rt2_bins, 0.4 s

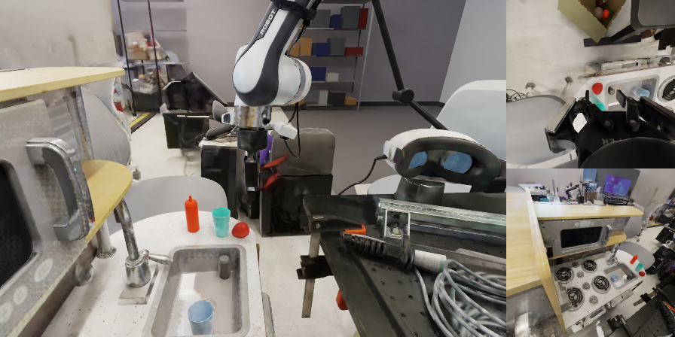R 470 -324 120, -1 17 -99, 6 98 17, 63. Camera 478 283 447, -2 -92 -39, -100 2 0

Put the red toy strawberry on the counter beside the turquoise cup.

1 128 128 128 128 128 128 70
